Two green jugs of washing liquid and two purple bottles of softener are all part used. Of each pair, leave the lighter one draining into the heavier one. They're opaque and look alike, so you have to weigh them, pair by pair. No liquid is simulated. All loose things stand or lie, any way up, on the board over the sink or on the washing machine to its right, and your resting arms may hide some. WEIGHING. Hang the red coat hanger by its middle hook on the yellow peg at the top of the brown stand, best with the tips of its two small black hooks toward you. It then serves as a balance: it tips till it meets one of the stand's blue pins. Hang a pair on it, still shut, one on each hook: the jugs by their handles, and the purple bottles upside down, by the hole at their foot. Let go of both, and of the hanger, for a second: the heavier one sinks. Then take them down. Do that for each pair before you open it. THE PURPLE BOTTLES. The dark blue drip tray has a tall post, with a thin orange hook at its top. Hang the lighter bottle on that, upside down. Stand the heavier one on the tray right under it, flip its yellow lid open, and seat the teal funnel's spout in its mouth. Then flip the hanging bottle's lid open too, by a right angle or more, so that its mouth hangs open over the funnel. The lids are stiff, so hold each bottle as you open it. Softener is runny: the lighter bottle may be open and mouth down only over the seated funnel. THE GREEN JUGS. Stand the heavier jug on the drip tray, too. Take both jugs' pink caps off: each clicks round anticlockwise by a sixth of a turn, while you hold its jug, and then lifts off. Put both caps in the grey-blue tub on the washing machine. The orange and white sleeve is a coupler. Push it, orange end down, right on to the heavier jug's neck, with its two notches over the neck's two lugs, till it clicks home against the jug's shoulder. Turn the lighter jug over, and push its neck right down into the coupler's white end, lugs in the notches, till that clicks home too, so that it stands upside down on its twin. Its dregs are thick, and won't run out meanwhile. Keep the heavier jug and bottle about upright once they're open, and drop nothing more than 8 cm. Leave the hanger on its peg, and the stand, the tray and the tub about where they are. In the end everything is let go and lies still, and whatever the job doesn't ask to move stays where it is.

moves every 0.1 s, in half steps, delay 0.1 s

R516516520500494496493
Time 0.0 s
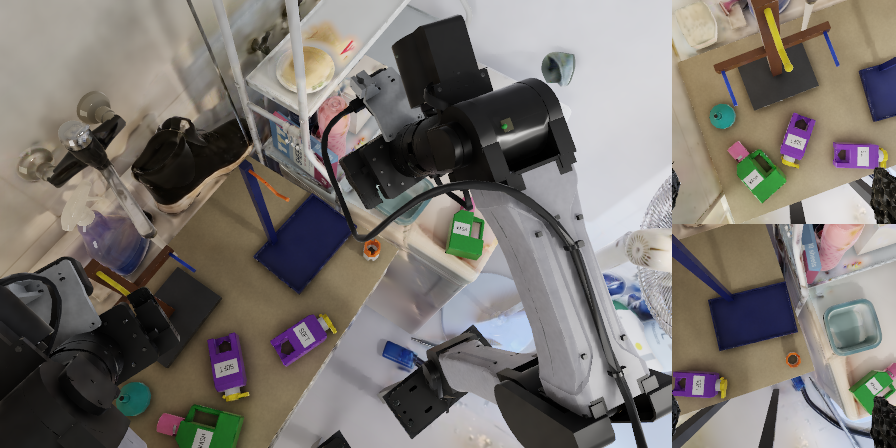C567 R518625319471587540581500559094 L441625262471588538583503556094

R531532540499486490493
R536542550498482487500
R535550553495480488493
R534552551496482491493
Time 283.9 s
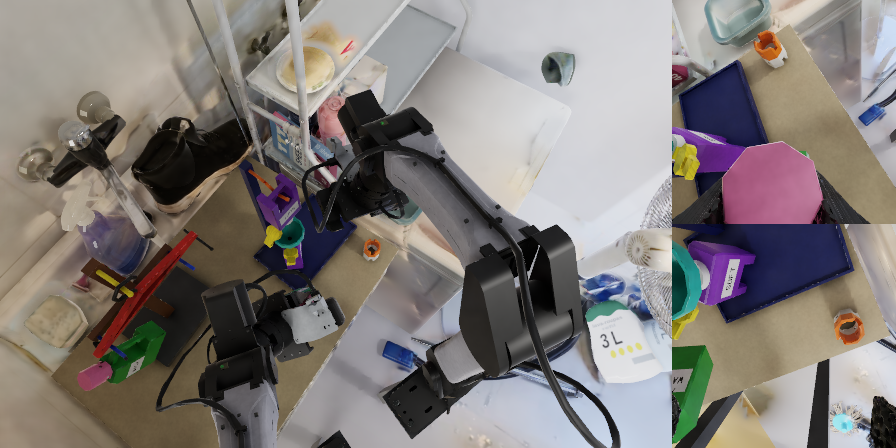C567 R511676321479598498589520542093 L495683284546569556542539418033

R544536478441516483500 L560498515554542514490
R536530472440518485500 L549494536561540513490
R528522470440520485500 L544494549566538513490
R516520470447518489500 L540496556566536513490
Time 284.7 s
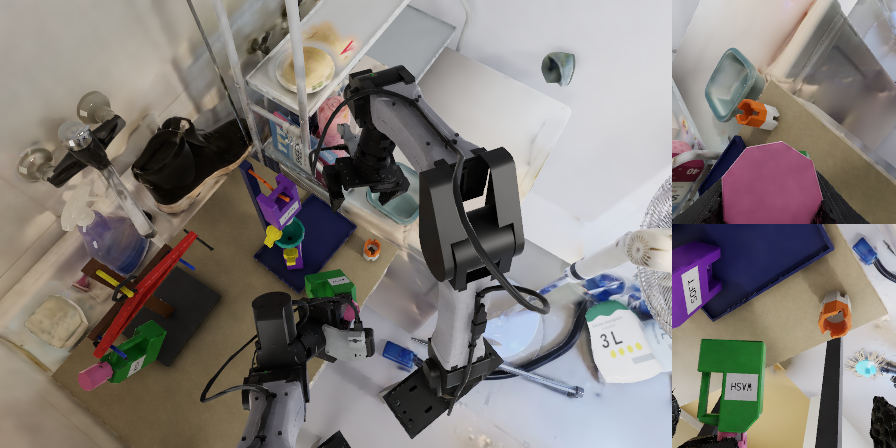C567 R514683330484595475594522525093 L512695287560553559507570429033

R506524435466506495500 L537460545564520517490
R508526436466506495500 L530460537554514514490
R507524442471504495500 L520460534548508513490
R505522446472504496500 L513462530542504512490
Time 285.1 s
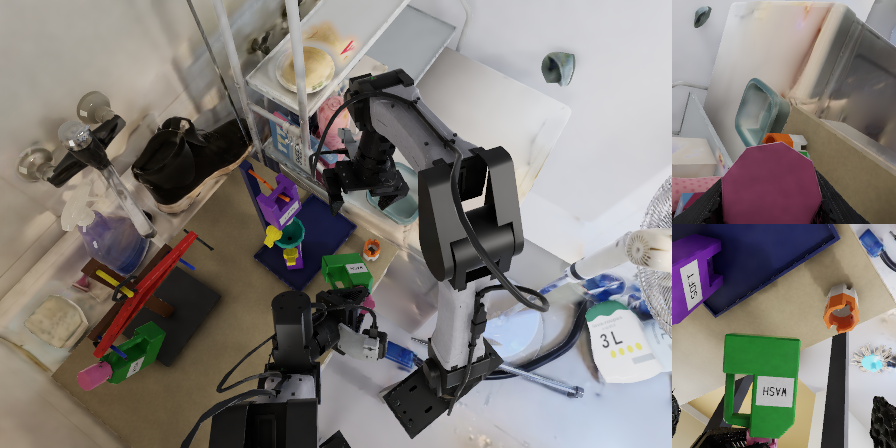C567 R514684328484595472595523523093 L518694290565545562497582443033

R506520448472504496500 L511464526537502511490
R504520452475504495500 L510468524533502511490
R505520453475504495500 L509470521531500510490
R505520453475504495500 L509472521529500509490
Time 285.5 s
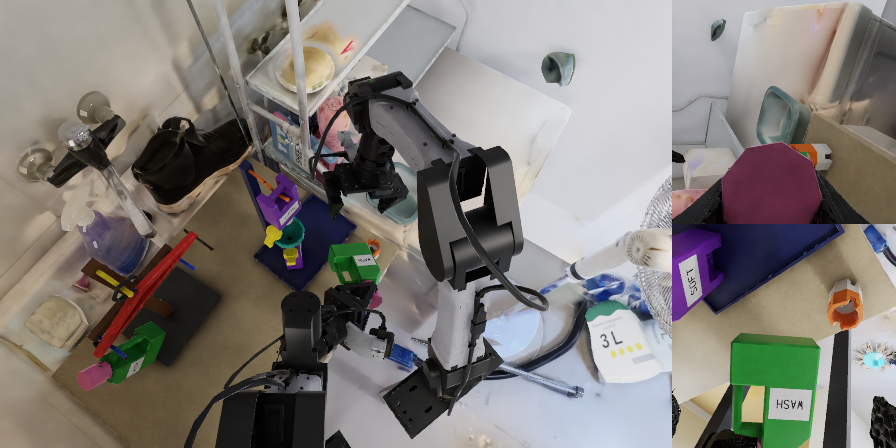C567 R513685327484594471595523523093 L521692292565541563492587451033

R507518454475504495500 L504474518526500507490
R507518454475504495500 L499476518524498506490
R507518454475504495500 L495476518520496504490
R507518454475504495500 L494478515519496503490
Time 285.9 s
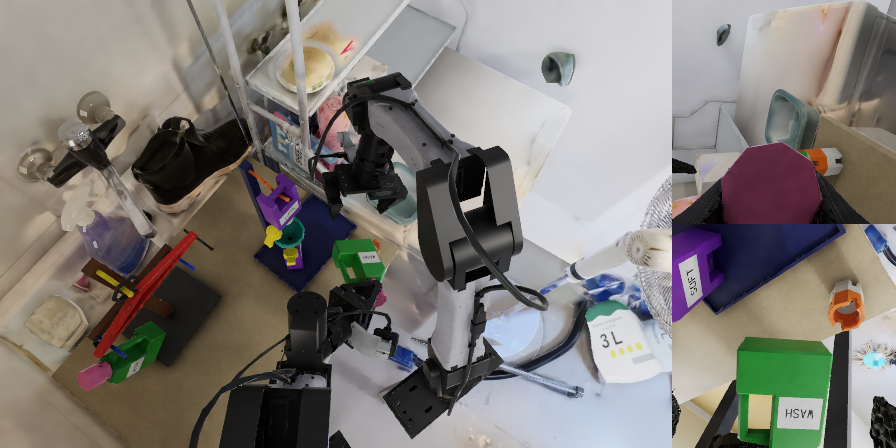C567 R513686326484594470595524522093 L523692292565540564490589455033

R507514458477502496500 L495478513516498504490
R507506467481502497500 L495478513516498504490
R505500475486500497500 L495480513514498503490
R505496482492500498500 L496480511513498501490
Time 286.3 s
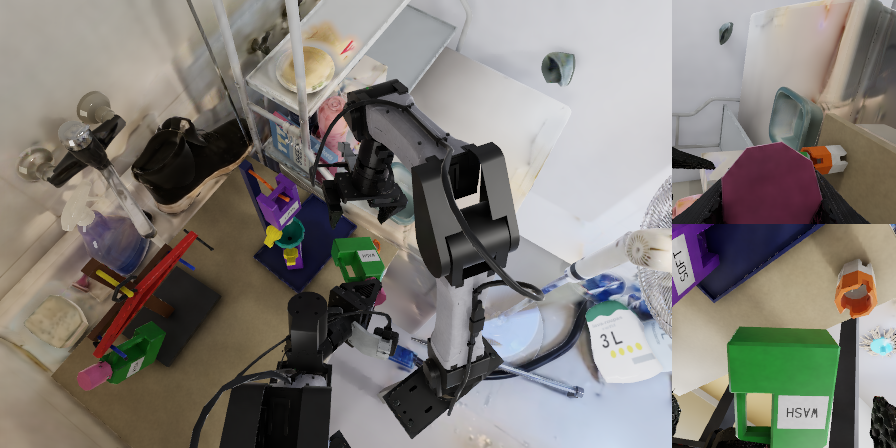C567 R514688322484592463595524519093 L522691293564539566489590457033

R504498489 L498484508511498501490
R503498495 L498490504506500501490
L499496502
hold
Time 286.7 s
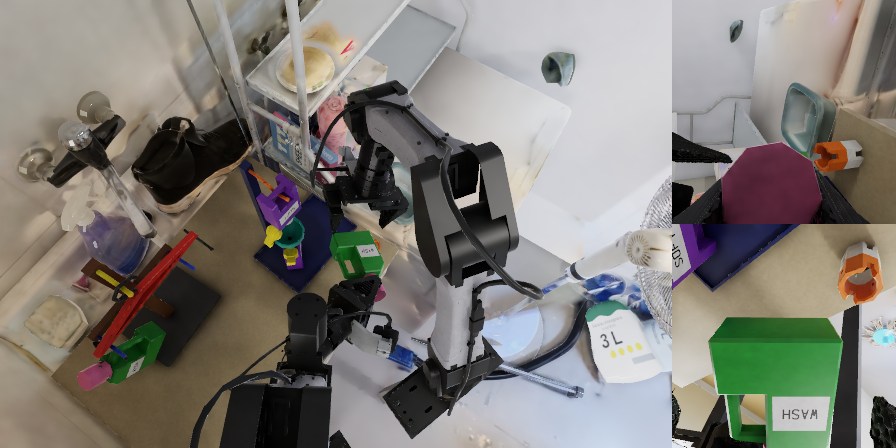C567 R514688321485591461595524519093 L522690294564537568488591461033

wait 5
R496514500499498502500
R490528497495498504500
R489542491494496503500
R487550491494496503500
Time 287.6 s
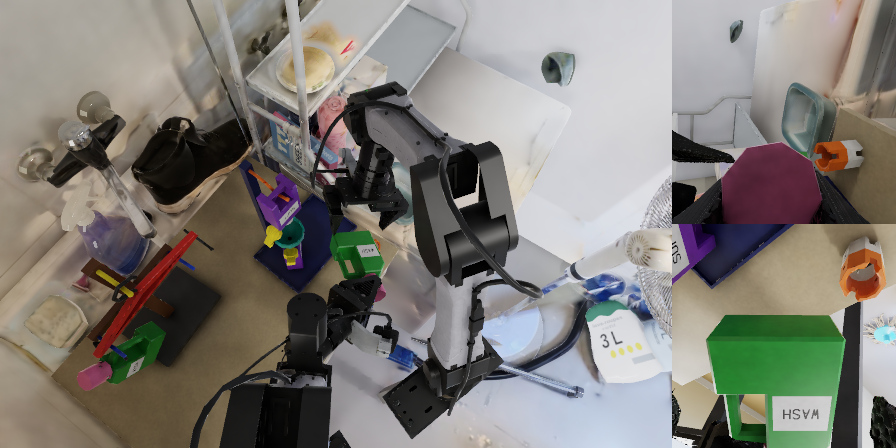C567 R514689319485589458595524518093 L522690294564537568488592461033

R488542498
R487536502504498505500
R488532505506498506500
R489532503506498506500
